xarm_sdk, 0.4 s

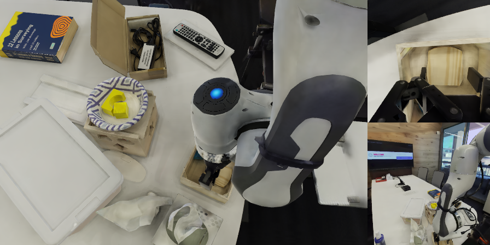R 313 259 32, -13 6 -99, 42 91 0, 69. Camera 385 441 679, 4 -44 -90, -100 -7 -1
arm.set_servo_cartesian([312.8, 259.4, 31.9, -179.8, -7.9, 155.0])
arm.set_gripper_position(669)

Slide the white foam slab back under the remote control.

arm.set_servo_cartesian([317.5, 256.6, 69.0, -179.9, -7.9, 155.0])
arm.set_gripper_position(674)
